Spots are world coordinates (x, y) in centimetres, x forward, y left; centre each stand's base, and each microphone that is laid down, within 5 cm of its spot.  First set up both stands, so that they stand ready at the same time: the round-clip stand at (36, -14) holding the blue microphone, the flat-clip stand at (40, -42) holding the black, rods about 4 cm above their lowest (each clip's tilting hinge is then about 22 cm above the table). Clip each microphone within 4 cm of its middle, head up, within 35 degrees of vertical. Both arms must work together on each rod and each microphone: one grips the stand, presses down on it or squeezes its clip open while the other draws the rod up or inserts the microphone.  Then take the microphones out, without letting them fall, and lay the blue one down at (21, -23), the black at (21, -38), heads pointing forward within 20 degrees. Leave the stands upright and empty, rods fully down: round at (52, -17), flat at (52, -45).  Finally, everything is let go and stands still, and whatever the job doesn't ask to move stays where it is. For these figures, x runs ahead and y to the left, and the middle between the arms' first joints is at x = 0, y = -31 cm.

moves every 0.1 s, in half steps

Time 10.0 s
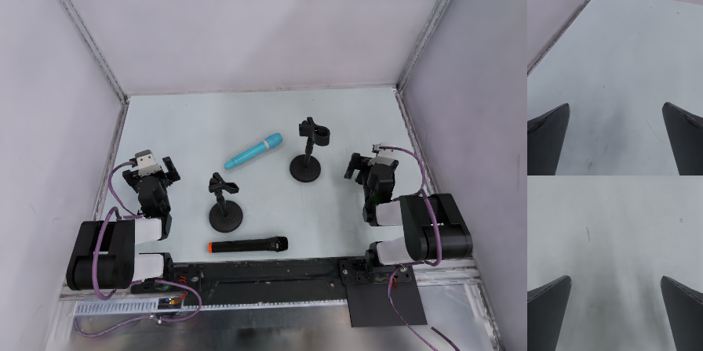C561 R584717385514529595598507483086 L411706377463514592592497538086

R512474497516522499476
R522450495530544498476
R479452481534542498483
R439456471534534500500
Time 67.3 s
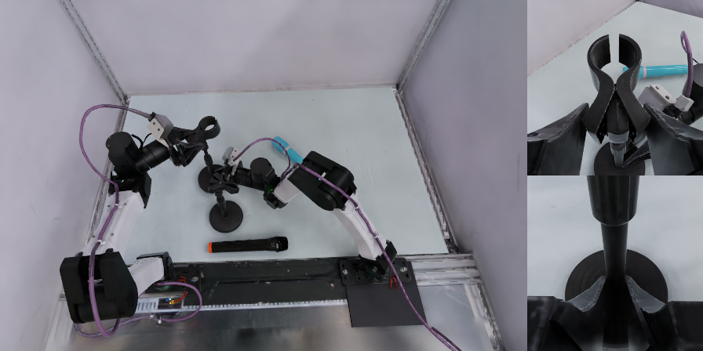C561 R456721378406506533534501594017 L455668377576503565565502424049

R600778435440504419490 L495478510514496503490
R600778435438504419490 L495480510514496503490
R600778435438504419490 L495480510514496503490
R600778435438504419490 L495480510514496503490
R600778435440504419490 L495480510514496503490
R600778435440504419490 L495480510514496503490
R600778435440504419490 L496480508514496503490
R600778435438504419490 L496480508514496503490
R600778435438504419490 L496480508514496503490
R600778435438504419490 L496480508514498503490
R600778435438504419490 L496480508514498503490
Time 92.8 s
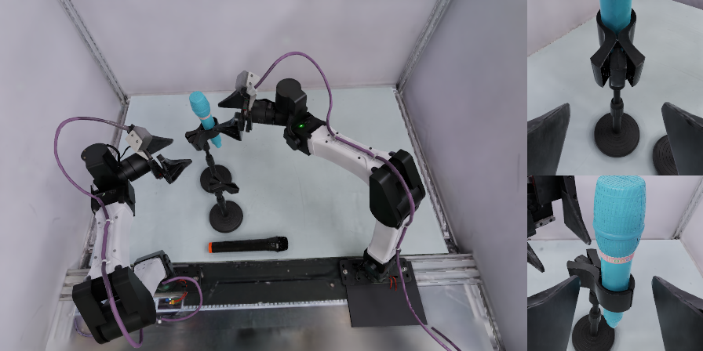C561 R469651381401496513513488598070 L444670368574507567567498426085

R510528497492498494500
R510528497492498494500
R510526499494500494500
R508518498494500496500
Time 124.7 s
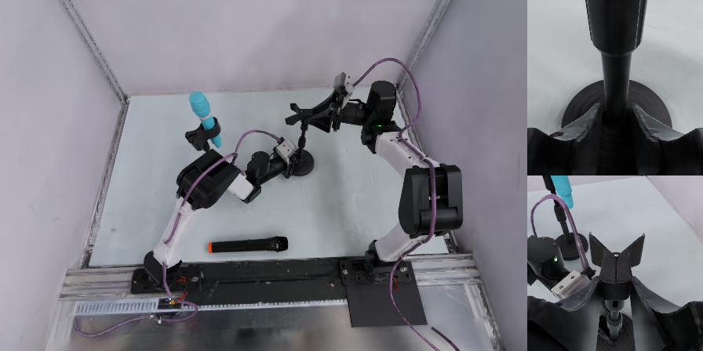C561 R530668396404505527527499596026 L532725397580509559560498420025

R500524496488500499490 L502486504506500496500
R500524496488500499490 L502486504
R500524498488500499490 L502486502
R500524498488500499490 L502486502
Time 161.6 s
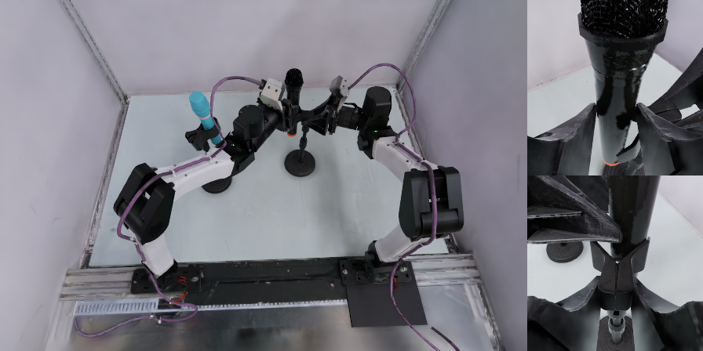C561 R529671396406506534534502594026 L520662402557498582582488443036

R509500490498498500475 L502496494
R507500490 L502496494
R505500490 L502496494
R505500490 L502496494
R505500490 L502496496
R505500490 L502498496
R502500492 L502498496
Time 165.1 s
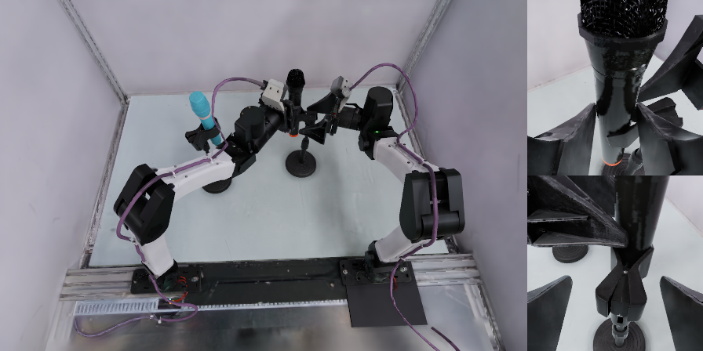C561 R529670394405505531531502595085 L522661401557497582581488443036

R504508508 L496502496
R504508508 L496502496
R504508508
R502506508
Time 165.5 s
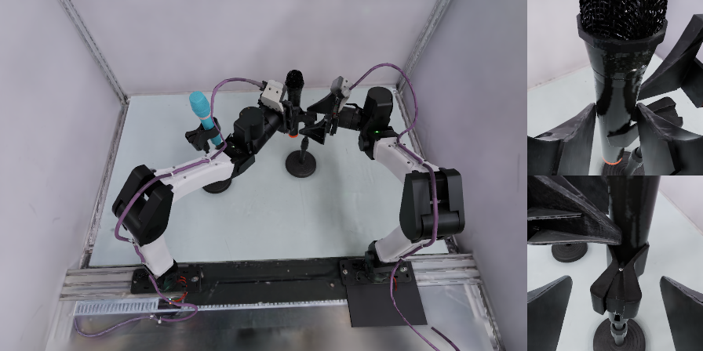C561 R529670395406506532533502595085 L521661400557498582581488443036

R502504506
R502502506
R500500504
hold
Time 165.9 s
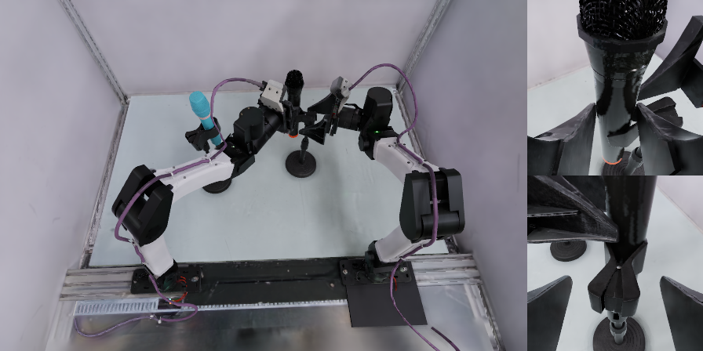C561 R529671395406507533533503594085 L521661400557498582581488443036

hold
hold
hold
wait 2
R500496502
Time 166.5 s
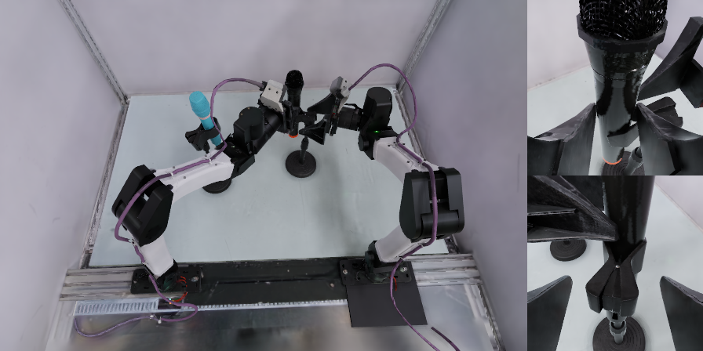C561 R529671395406507533533503594085 L521661400557498582581488443036

R500496500
hold
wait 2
L502502502500500500533
L502500502500500500533
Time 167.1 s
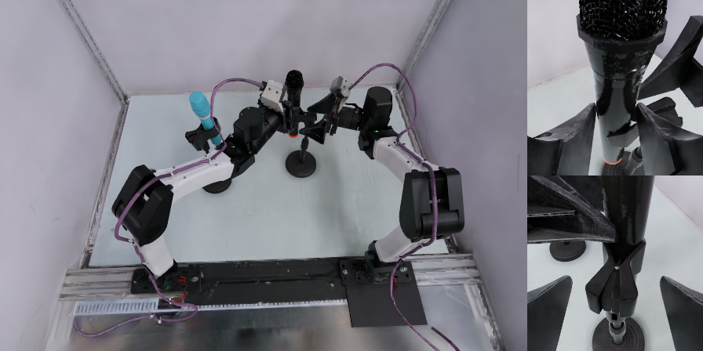C561 R529671395406507533533503594085 L521660400557496582581487443051

L502502502500500500531
L500514502
L500524502492498506500
L500524502492498506500
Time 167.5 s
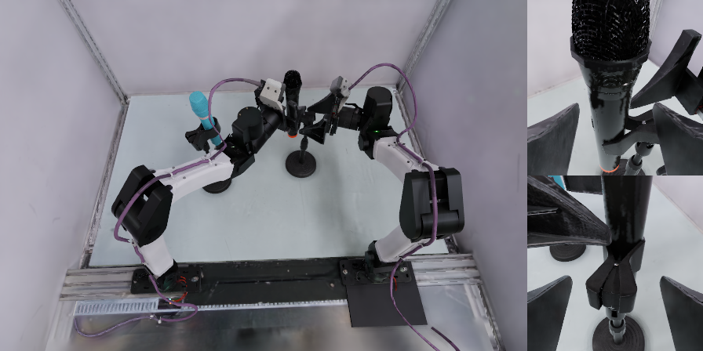C561 R529671395406507533533503594085 L521658400557493582581487443068

L504522508492500506500
L503518514490502505500
L507510524490504503500
L512500535490506501500
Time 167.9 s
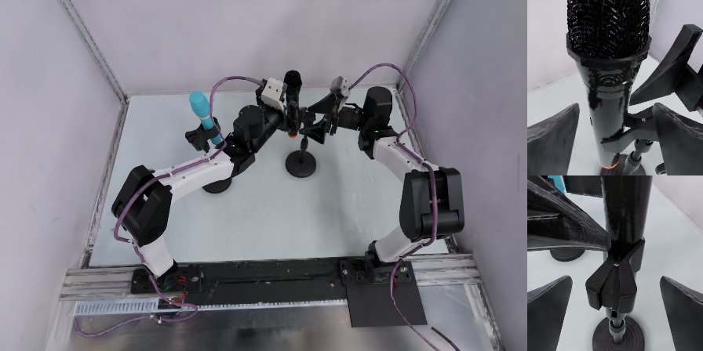C561 R529671395406507533533503594085 L522658400558496581580487442068

L512504535490506501500
L508520536488504503500
L502538530486502507500
L501540524488502507500
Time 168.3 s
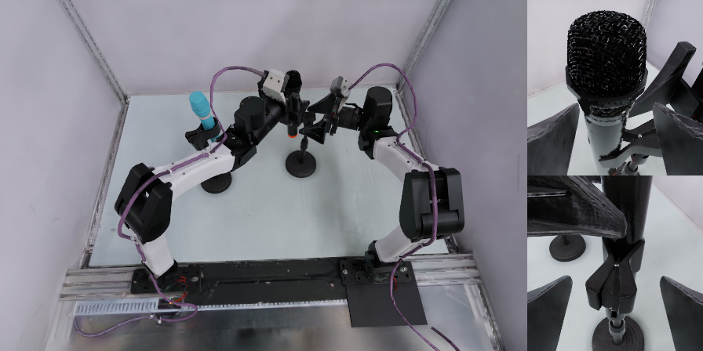C561 R529671395406507533533502594085 L523655402560497580579485440068

L501534522490500505500
L499528522492500504500
L497526522494498502500
L497524522494498502500
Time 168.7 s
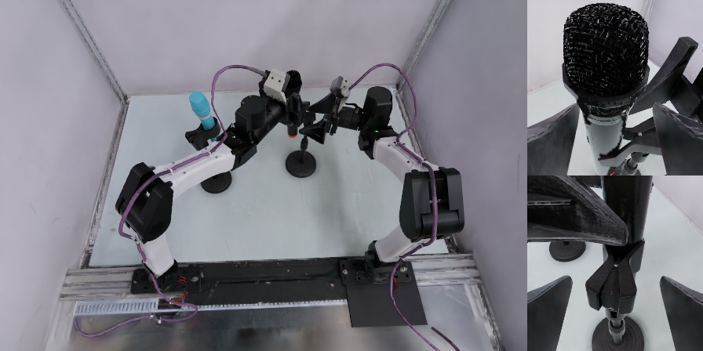C561 R529671395406507533533502594085 L524657403560499580579485440068

L497524520
L497516512
L500502504
L500494498
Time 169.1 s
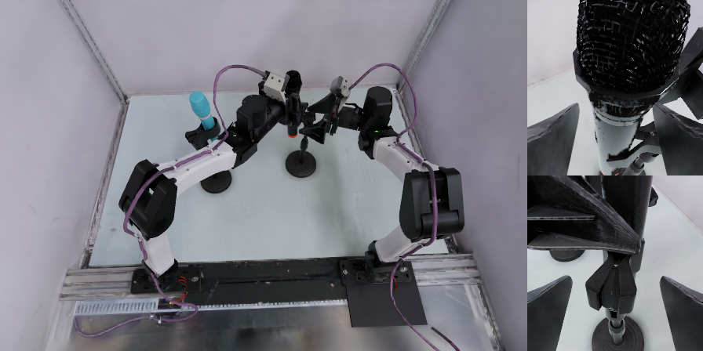C561 R529671395406507533533502594085 L523660405560502580579484441068

L500492498
L500494498
L500496498
L500496498
L500494498
L500496498
L500496498
L500496498
R509500520500520500500 L500496500502500500460
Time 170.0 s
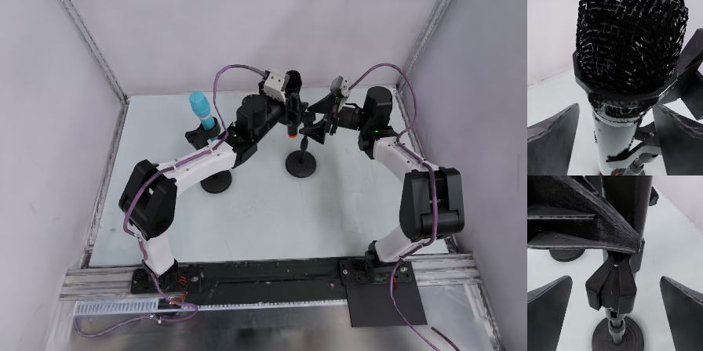C561 R529671395406507533533502594085 L523660405560502580579484441062

R520500539500540500500 L500496500502500500460
R511500519500540500500 L500496500502500500460
R497500484498532502500 L500496498502500500465
R491496474498520502500 L500496498502500500465
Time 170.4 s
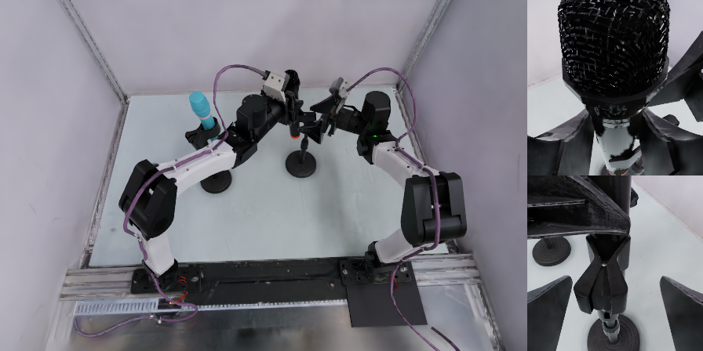C561 R529672396411508545545502589085 L523660405560502580579485441035

R497492484500514502500 L500496498500500500465
R506496500500512502500 L500496498
R508508504496510502500 L500496498
R506508500496508500500 L500496498
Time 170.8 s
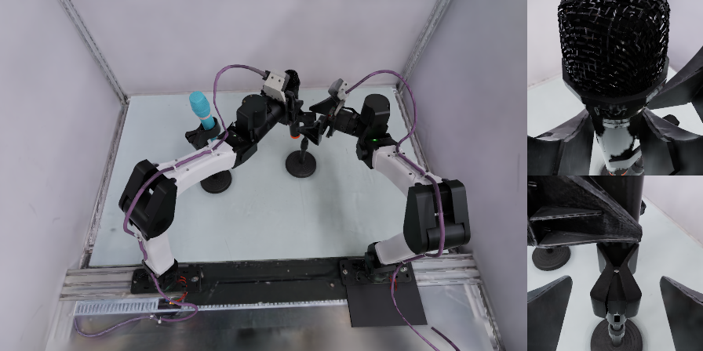C561 R529670395412506548548500588085 L523660405560502580579485441035

R504508498496506500500 L500496498
R504506498498504500460 L500496498
R500504498498502500460 L500496498
R500500496500500500460
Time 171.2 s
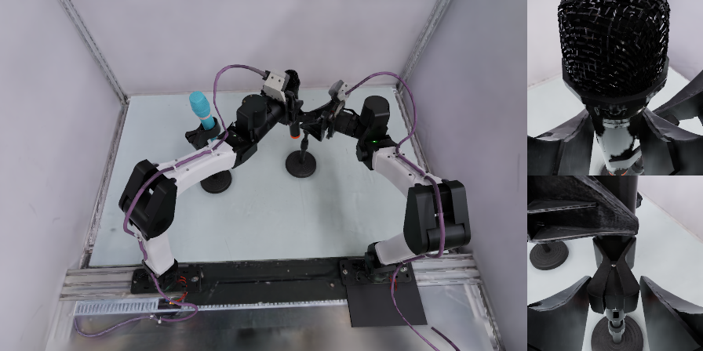C561 R530671396414507550550502586045 L523660405560502580580485441035

R502498496500500500460 L500496498
R502498496500500500460 L500496498
R506498496500500500469 L502492498
R506500494500500500475 L502488500
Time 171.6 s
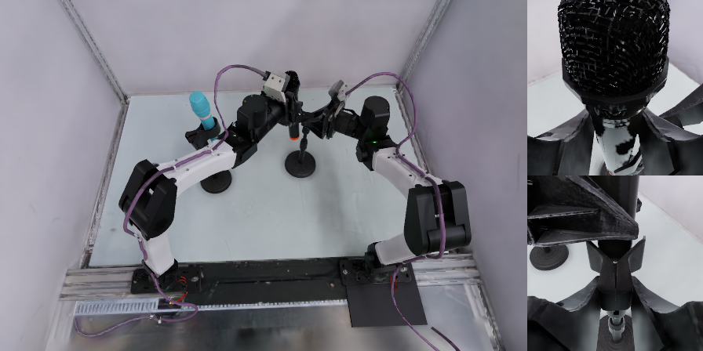C561 R530671395414507550550501586025 L523661405559504580580485442035

R506500494500500500475 L502488500
R504500494498498500475 L500488500
R504500496 L500488500
R504500496 L500490500
R504500496 L500490500
R504500496 L500490500
R504500496 L500490500
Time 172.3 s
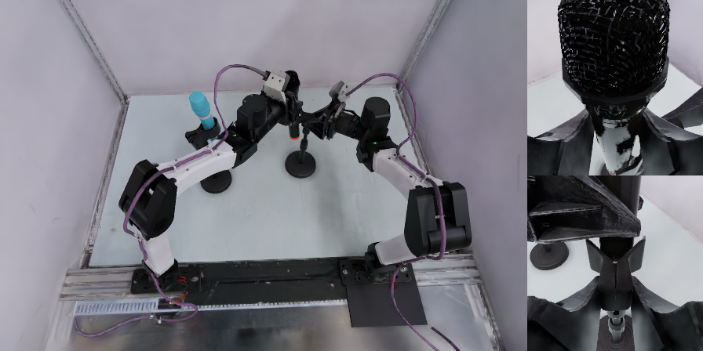C561 R530671395414507550550501586025 L523661405559503580580485442035

R502500496 L500492500
L500492500
L500494500
L500496500
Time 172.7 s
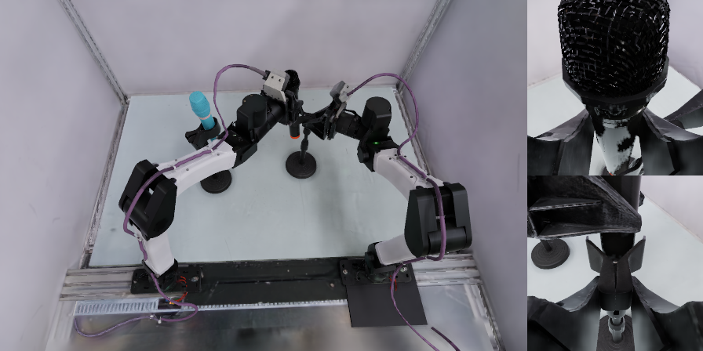C561 R530671394414507550550501587025 L523660405559502580580485442035

hold
hold
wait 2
L490502503500504502490
L480506507498508502490
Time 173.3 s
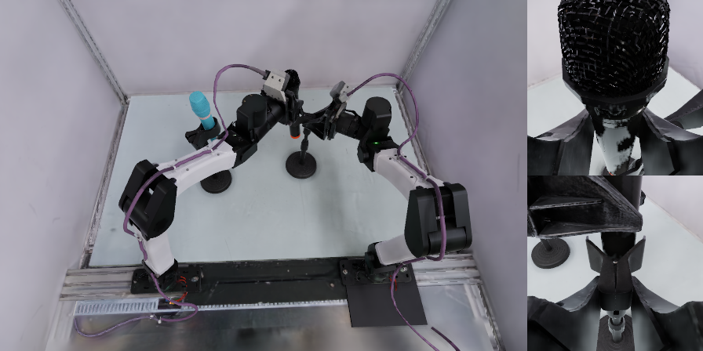C561 R530671394414507550550501587025 L523660405560502580579485441035

R500502500 L439516525492496508490
R500504500496500500490 L394526544485480511490
R500506496492500500490 L372550525477464521490
R500508494486500499490 L374576493468458528490
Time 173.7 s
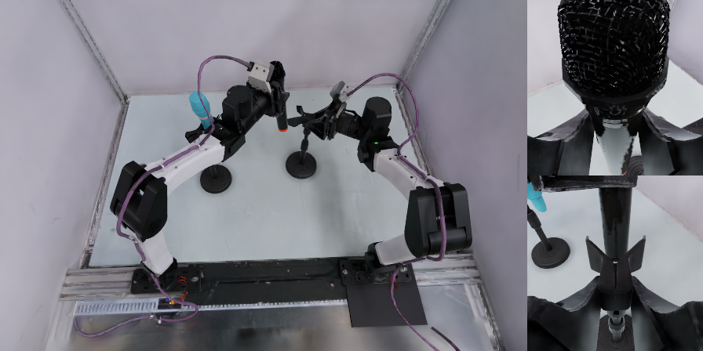C561 R530671394413508550550501587025 L511657410554504584584485447035

R500466496496500500490 L397606441460458536490
R498424500506498502490 L411628409456458542490
R499394520518498505490 L420642390453462548490
R498364538532498506490 L422646382453464550490
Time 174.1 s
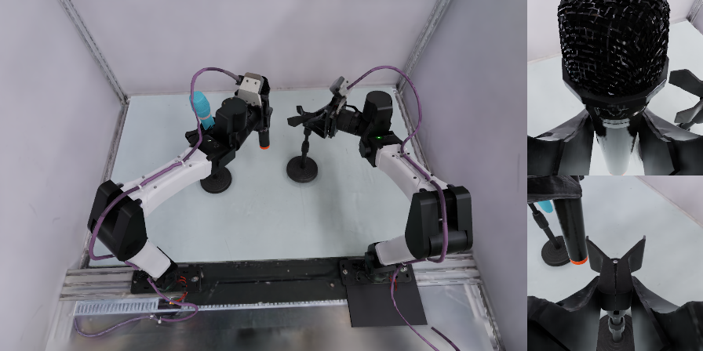C561 R530667394413511548549508587025 L500663397538520590592490463035

R500370576538498506490 L410646381453464552490
R502398608534500504490 L400648383455462554490
R505440632524502501490 L397652372451464556490
R505466638518502501490 L397658360447466557490
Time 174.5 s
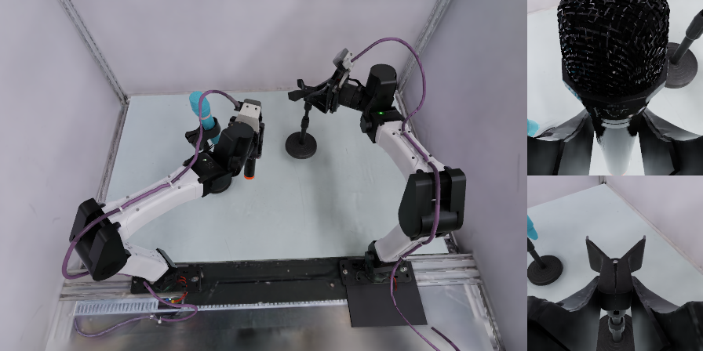C561 R530657406413507549549502587025 L493672382525537590596500473035

R503458634524502501490 L432658348439476551490
R503438628536502502490 L463658336432486544490
R503448600536502502490 L520650347422494532490
R502470574534502502490 L561638365419496522490
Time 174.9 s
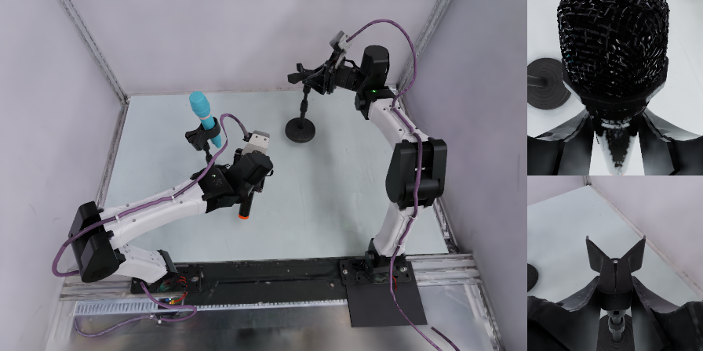C561 R531659426414507550550504586025 L495688358518564575596505473035

R502504542524500501490 L592628397413490513490
R499526528518500499490 L597628409409486509490
R499526520518500499490 L578628422407480509490
R499528516518500499490 L564624429407478511490
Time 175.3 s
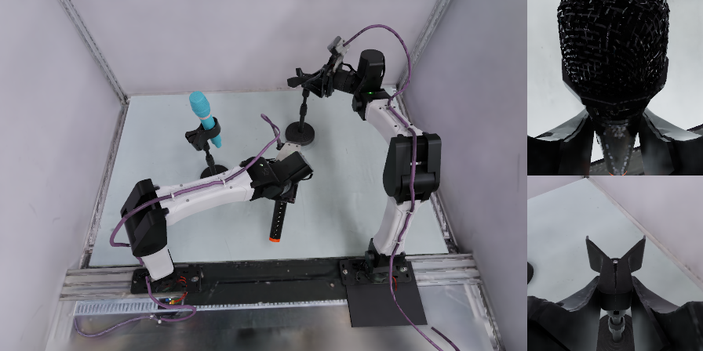C561 R531667429414510550550507586025 L517700349521585548596490475035

R499530514516500499490 L537618446409474513490
R499530516516500499490 L516612463411472517490
R501516514518500499490 L491606512425466514490
R501518514516502499490 L479600549437464511490
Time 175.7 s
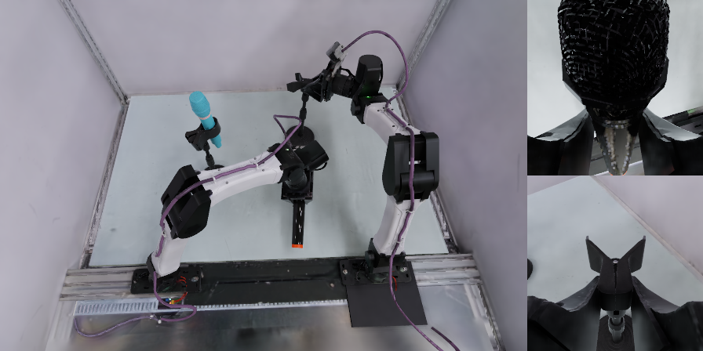C561 R531670428413510549550507587025 L528712350522595520597479490035

R501518516514502499490 L458604542451470513490
R501518516512502499490 L447608523461478518490
R503518516512504499490 L447606485469488522490
R503518516512504499490 L454602466473494523490
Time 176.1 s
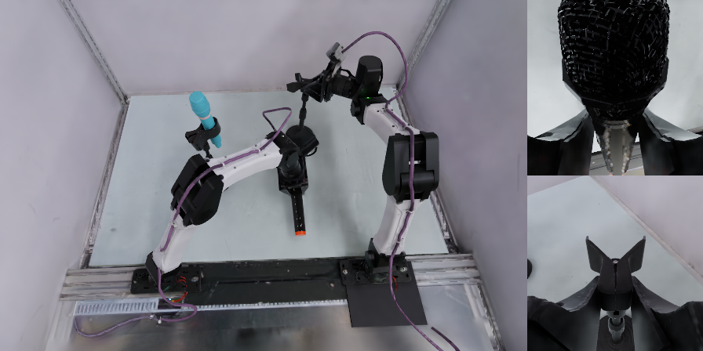C561 R531670428413509549549506587025 L526719359522597513597477503035

R503518516512504499490 L452602455475498525490
R503518516510504499490 L446602455475498527490
R503516516508504498490 L448592457475498527490
R503514516506504498490 L448582459477498527490
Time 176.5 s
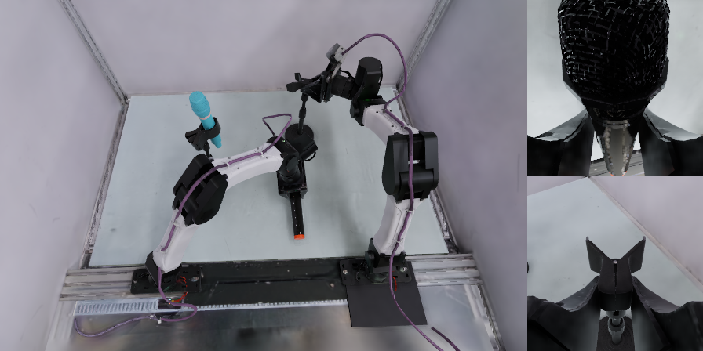C561 R531670429413506548549503587025 L526725358521597511598478504035

R503514512 L450572459477498525523
R504514508 L448568461479498525523
R504512504 L442566455476498529522
R502512502 L435566450474498533500
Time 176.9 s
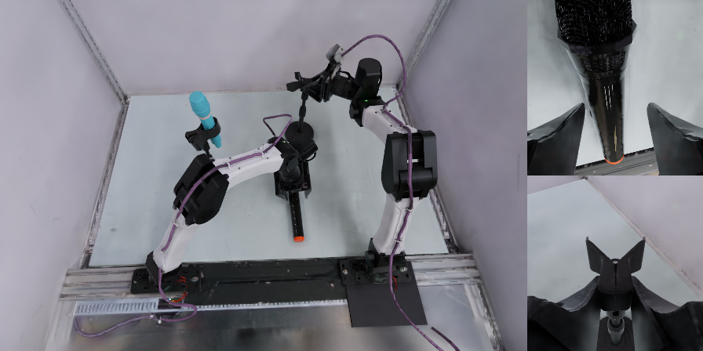C561 R531671430413505549549501587025 L526725359522597511597478504057

R502512502 L425554444470498534500
R502512502 L417540438468498538500
R502510502 L423512444472498535500
R502510502 L434482456479498527500
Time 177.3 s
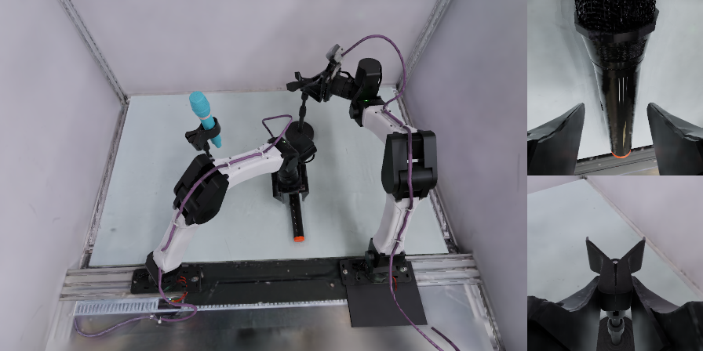C561 R531671430413505549549501587025 L524725356518598507598482504057

R502510500 L450470469483498519500
R502510500 L459466478487498515500
R502510500 L457482476487498515500
R502510500 L453500474485498519500
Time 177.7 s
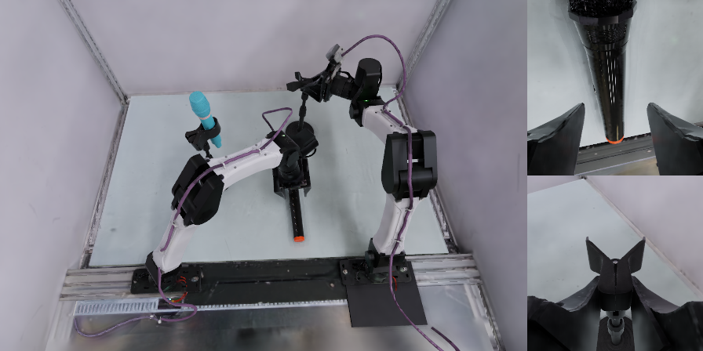C561 R531671430413505549549500587025 L525718357520598509598480504057

R502510500 L448516469483498521500
R502510500 L448520469483498521500
R500508500 L449520471483498521500
R502510500 L449520471483498521500
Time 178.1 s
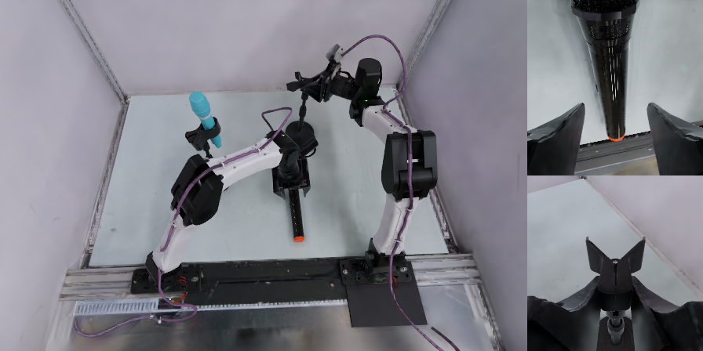C561 R531671430413505549549500587025 L524718357519598508598481504057

R502508500 L453520474485498519500
R502508500 L459518476487498517500
R500508500 L467518480489498513500
R500508500 L477514483491498512500
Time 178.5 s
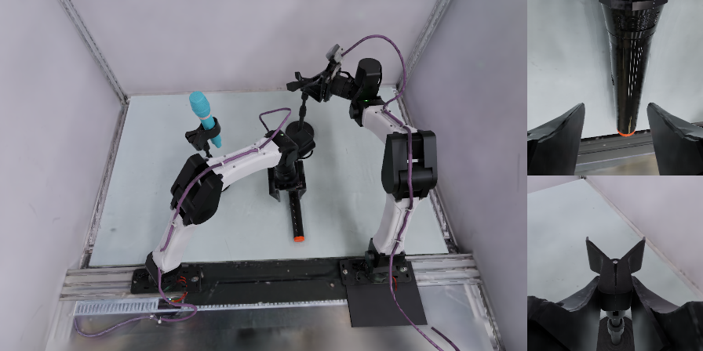C561 R531671430413505549549500587025 L520719354513599503599487506057

R500508500 L487510489494500508500
R500508500 L494506496
R500508500 L500506498
R500508500 L504504502
